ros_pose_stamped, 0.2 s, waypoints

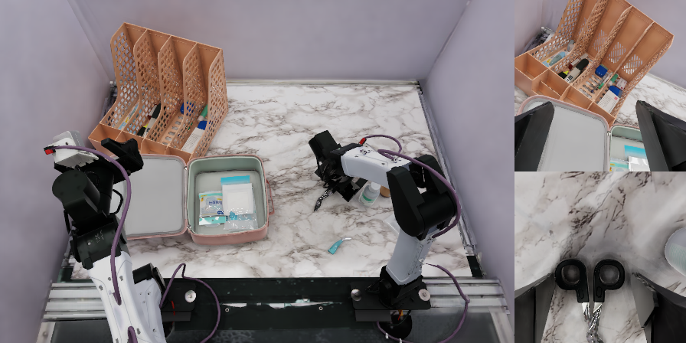R 333 -211 18, 35 -42 -83, -75 -67 2, 79. L 267 361 310, 99 12 -6, 13 -91 40, 89. Camera -172 50 968, 50 -1 -87, -1 -100 1
right_pose: {position: {x: 0.3334, y: -0.2110, z: 0.0184}, orientation: {x: 0.875, y: -0.389, z: 0.258, w: 0.127}}
right_gripper: {position: 0.0789}
left_pose: {position: {x: 0.2672, y: 0.3614, z: 0.3104}, orientation: {x: 0.702, y: 0.191, z: 0.679, w: 0.100}}
left_gripper: {position: 0.0886}

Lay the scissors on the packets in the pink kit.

right_pose: {position: {x: 0.3362, y: -0.2109, z: 0.0124}, orientation: {x: 0.868, y: -0.397, z: 0.270, w: 0.128}}
right_gripper: {position: 0.0792}
left_pose: {position: {x: 0.2673, y: 0.3615, z: 0.3102}, orientation: {x: 0.702, y: 0.191, z: 0.679, w: 0.100}}
